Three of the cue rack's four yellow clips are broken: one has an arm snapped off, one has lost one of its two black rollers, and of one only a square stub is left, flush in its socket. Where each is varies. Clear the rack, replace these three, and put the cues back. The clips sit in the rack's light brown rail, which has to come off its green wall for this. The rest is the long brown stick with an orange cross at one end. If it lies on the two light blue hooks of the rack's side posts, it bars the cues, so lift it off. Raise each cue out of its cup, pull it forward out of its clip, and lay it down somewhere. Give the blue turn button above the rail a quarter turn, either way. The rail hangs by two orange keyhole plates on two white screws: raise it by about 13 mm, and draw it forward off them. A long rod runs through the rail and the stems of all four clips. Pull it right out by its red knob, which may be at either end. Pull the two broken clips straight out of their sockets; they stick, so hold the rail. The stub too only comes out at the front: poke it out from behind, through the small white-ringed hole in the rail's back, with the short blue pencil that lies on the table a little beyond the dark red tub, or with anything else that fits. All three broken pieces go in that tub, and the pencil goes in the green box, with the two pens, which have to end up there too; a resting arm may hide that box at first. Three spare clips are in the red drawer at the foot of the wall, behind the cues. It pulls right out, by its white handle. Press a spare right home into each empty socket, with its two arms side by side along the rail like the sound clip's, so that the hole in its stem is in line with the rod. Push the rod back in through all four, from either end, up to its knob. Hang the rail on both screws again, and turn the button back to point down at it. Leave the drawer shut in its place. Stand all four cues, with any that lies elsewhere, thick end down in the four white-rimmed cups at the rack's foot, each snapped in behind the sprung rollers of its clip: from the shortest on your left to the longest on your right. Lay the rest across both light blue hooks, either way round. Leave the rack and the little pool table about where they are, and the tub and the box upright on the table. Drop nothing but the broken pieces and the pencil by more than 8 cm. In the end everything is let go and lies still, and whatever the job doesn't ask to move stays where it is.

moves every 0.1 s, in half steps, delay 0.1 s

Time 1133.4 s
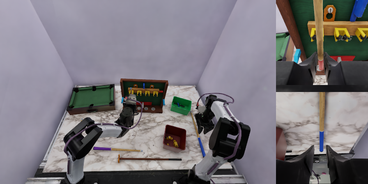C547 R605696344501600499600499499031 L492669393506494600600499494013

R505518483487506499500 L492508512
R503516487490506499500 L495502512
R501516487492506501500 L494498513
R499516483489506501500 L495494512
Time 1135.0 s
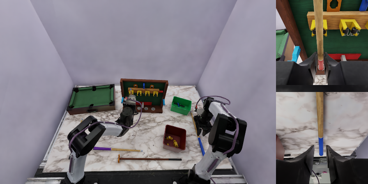C547 R606702343500600494600500497031 L491674396505496600600500495013

R498498490 L502492501
R498498496
hold
R502498504
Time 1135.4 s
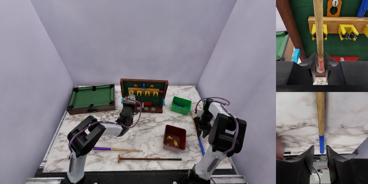C547 R605702341499599490600500496031 L491672396505494600600498494013

R502498504 L500504500
R502498504 L500504500
R502498504 L500504500
R502498504
R502498504
R502498504
R502498504
R502498504
R502498504
R502498504
R502498504
R502498504
R508512512506500500500 L499496502504502498490
R511522518508500497500 L497490503510502498490
R513526519508498497500 L497486503510502498490
R509534514 L496494502506502500490
R505538504 L496502499502500501490
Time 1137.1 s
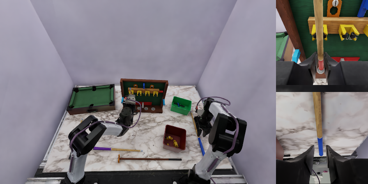C547 R607703343501600494600499496032 L491673397506492600600498494013

R501542496 L497508497499500502490
R499536492 L497510497
R498532487495500503500 L497508497
R498528485495500503500 L497508497
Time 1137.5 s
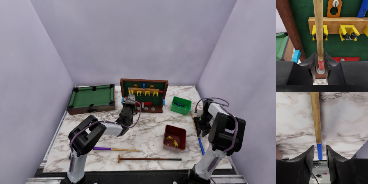C547 R607706344501600495600499497032 L491673397506492600600499494013

R495530482492500503500 L497508497
R492532479490500505500 L497506497
R492528482492500503500 L497506497
R493522483495500503500 L497506497
